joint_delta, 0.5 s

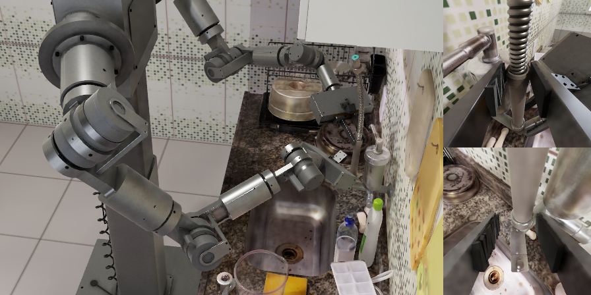R joints 131 -81 -111 -68 25 60 -13, 669 -50 230, 55 53 -64, 69 -73 -1, 37. L joints 47 98 -69 -65 -37 48 33, 686 -34 349, 40 -86 -32, -91 -42 0, 24. Torso joints 357. Base. Camera 495 -1475 1447, -10 77 -63, 99 13 0

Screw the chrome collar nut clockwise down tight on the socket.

R539546483565680506318499 L500500500500500500500476
